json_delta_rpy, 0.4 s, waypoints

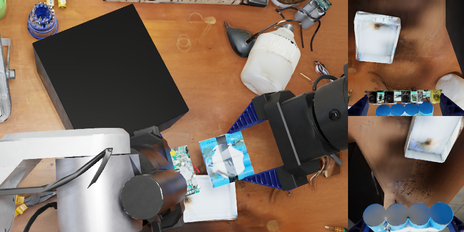R 259 -71 191, -12 40 -91, -97 -25 2, 72. L 231 40 192, 14 -41 -90, 97 24 4, 67. Camera 170 193 850, 21 -23 -95, -4 -97 23

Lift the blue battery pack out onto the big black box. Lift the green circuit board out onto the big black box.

{"right": {"position": {"x": 102.1, "y": 92.1, "z": -10.0}, "rotation": {"roll": 11.0, "pitch": 1.6, "yaw": 11.0}, "grip": 0.49}, "left": {"position": {"x": 78.0, "y": 93.4, "z": -12.3}, "rotation": {"roll": -15.9, "pitch": -2.0, "yaw": 11.5}, "grip": 0.48}}
